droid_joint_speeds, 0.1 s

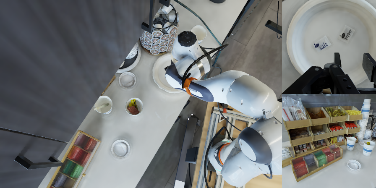R joints -20 -3 -24 -139 -2 136 -1, 341 -334 135, -1 0 -100, 68 73 -1, 37. Camera 393 120 1389, 6 -22 -97, -96 -27 0

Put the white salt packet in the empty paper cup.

[-0.02, 0.07, -0.01, 0.05, 0.03, 0.00, 0.03, 0.58]
